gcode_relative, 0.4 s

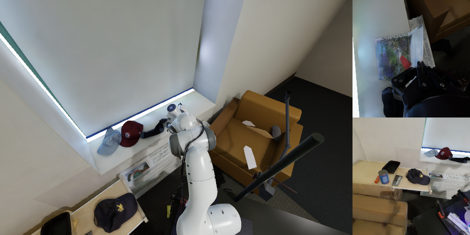R 718 327 61, 42 -14 -90, -69 -69 -21, 9. Camera -104 102 1034, 65 23 -73, 33 -94 0

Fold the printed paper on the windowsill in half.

G91 G1 X42.1 Y43.0 Z34.2 A7.5 B-9.5 C2.4 S0.0
